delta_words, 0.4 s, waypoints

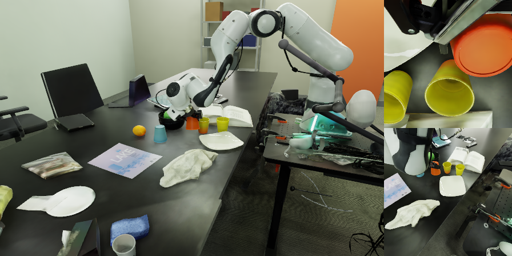R -1 496 1318, 25 67 70, -96 8 26, 65. Camera 614, 0 38 92, 100 1 0

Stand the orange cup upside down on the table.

R left 12 down 45 away 11 tipaway 12 cw 2 tipleft 1 close 40
